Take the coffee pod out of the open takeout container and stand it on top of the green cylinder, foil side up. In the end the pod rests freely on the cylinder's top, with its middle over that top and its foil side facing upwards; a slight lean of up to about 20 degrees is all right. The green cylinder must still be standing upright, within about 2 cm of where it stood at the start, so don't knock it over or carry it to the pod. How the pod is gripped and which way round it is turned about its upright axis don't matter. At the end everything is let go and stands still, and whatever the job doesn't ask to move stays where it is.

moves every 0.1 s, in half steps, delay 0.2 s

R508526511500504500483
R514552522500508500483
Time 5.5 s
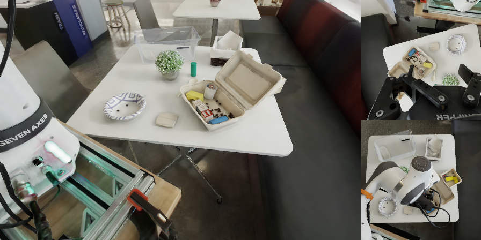C545 R508485364491597480408499539088e420422305

R522576533502512502486
R523594539502514502500
R523598541503516504500
R515576532502514502500
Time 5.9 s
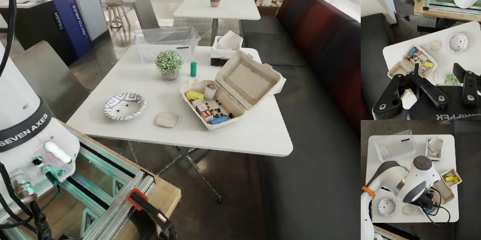C545 R511493368490597479409500542070e423422308

R515572532504514501500
R516574534506514501500
R518582536506516501500
R513568528504514501500
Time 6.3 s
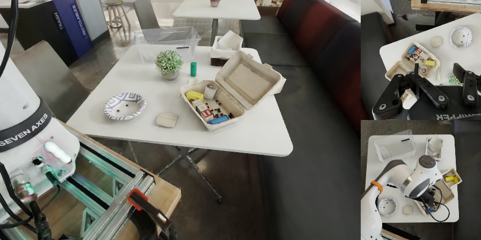C545 R513504372489597479411499546070e427422313

R515572528504514501500
R515576532504514501500
R518586534504516501500
R512570526504514501500
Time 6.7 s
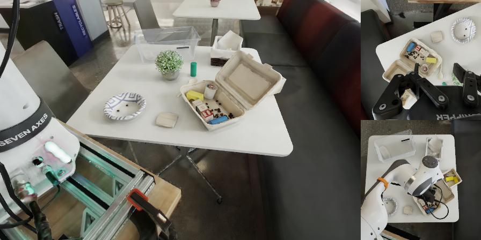C545 R516515376487597481414499551070e431423319

R514574526504514501500
R515576530504516501500
R517584532504516501500
R514570524504514501500
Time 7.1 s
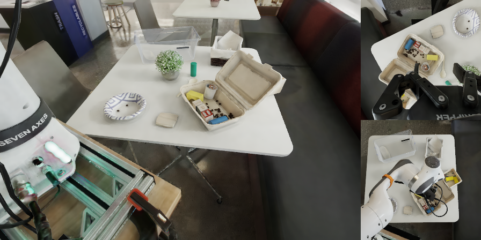C545 R519527381486597482417498556070e436425324

R514576524504514501500
R516578526504516501500
R517586528504516501500
R514570522504514501500
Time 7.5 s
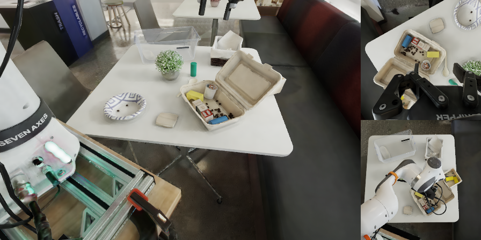C545 R521538384485597483420497560070e440427330

R516574522504514501500
R516576524504516501500
R518584525504518501500
R518568521502514502500
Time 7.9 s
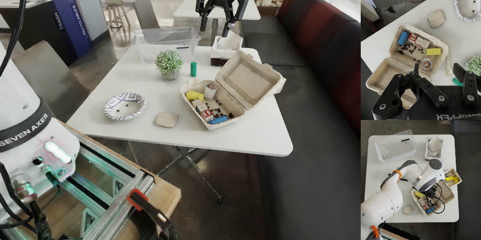C545 R522549387483597485423497564070e445431336

R518574521502514502500
R520578525504516501500
R521586527504516501500
R518570521504514501500
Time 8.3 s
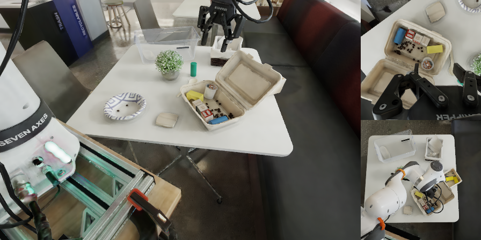C545 R524561389482597486427496568070e450435342

R515568520504514501500
R513560520504512501500
R511554518504512501500
R509548519504512501500
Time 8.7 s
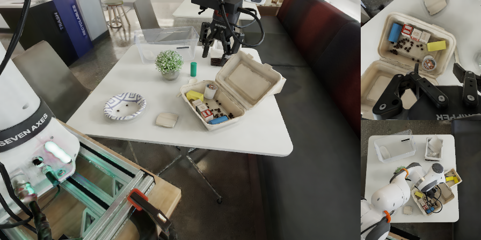C545 R525572391481597488431496572070e454439347

R509542517504510501500
R509534515504510501500
R508528513504508501500
R508522513504508501500
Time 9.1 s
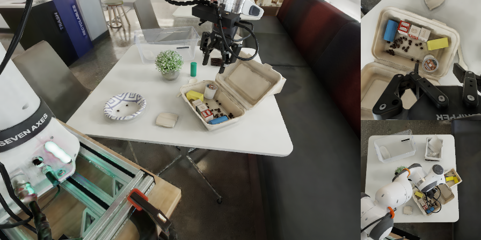C545 R526579392480597488433495574070e457443349

R506520511504508501500
R506520511504508501500
R504520512504508501500
R504516512504506501500
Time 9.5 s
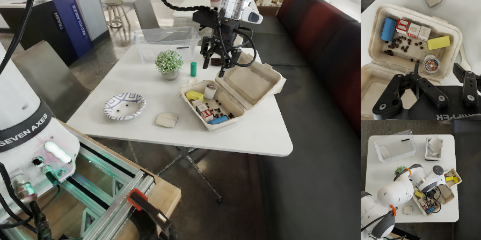C545 R526582392480597489434495575070e458444351

R504510512504506499500
R506506511504506499500
R504502512504506501500
R504500510504506501500
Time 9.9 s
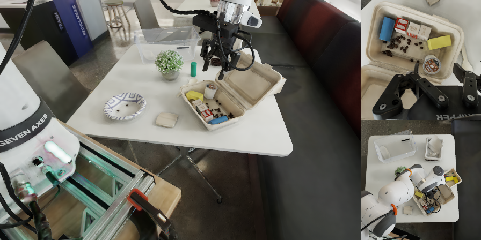C545 R526584392480597489435495575071e459445351

R504500510504504501500
R503500508
R503502506
hold
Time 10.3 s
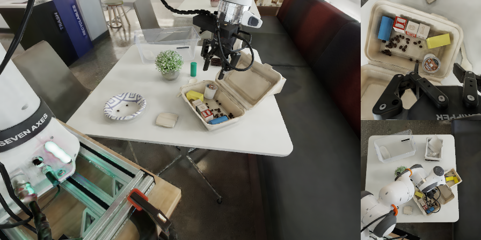C545 R527584393479597491436494576070e459446351

hold
hold
hold
hold
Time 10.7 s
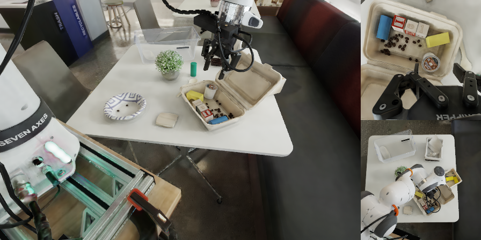C545 R527584393479597491436493577070e460446351

hold
R498522498
R498542498
R498556498
R497548496
R500544498
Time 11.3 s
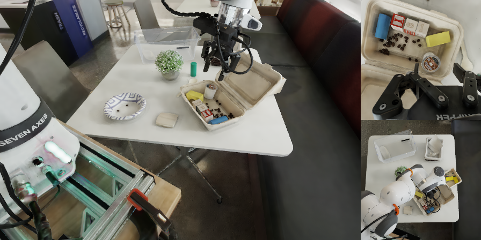C545 R527588394479597491437493577070e461448352

R500534500
R502528502
R502524500
R502522500
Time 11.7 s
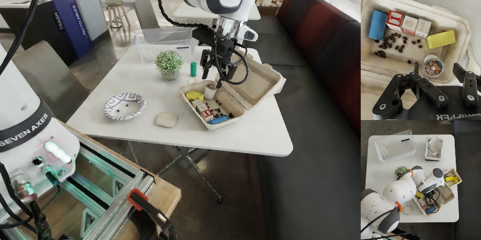C545 R526594393479597491437494577071e463451354

R502516500
R502514500
R502514500
R502516500
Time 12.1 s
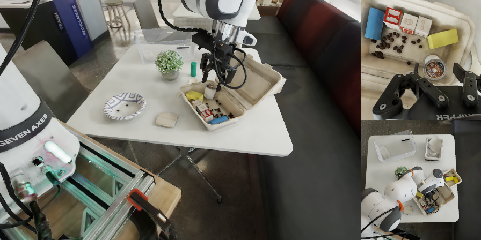C545 R526597393479597491437494578070e464453355

R502514500
R502510500
R502504500
hold
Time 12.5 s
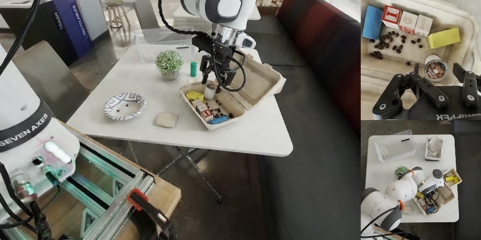C545 R526599393479597491437494578071e465454356

hold
hold
hold
hold
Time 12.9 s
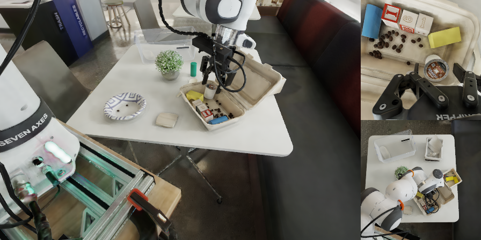C545 R526600393479597491437494577071e465454356

hold
hold
hold
R498500498500500500460
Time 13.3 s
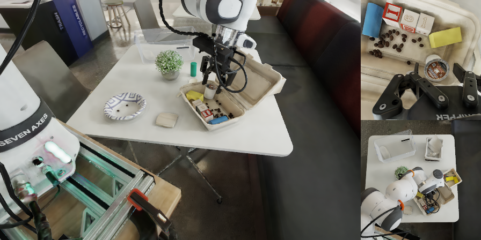C545 R527600393479597491436493577071e465454356

R498500498500500500460
R498500498500500500460
R498500498500500500460
R498500498498500500460
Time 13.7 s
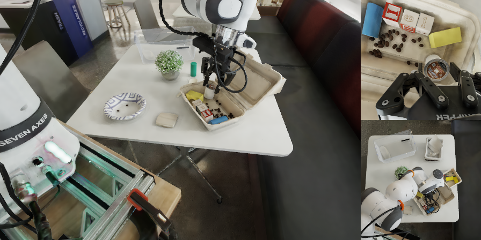C545 R527600393479597491436493576053e465454356

R498500498498500500460
R498500498498500500460
hold
hold
